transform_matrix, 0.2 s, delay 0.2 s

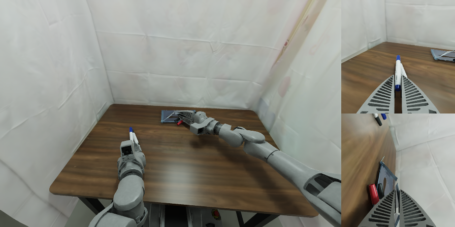R 527 -38 58, 71 69 -17, 25 -1 97, 8. L 306 204 42, 87 25 -42, 28 -96 1, 15. Base. Camera -112 24 567, 78 -1 -62, -1 -100 0
right matrix: -0.664 0.250 0.705 0.527 0.726 -0.011 0.687 -0.038 0.179 0.968 -0.174 0.058; gripper: 0.008
left matrix: 0.400 0.279 0.873 0.306 0.123 -0.960 0.250 0.204 0.908 0.007 -0.419 0.042; gripper: 0.015
base: 0.000 0.000 0.000

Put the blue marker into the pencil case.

right matrix: -0.663 0.249 0.706 0.527 0.726 -0.011 0.687 -0.038 0.179 0.968 -0.173 0.058; gripper: 0.002
left matrix: 0.426 0.044 0.904 0.315 0.023 -0.999 0.038 0.152 0.904 0.005 -0.426 0.042; gripper: 0.000
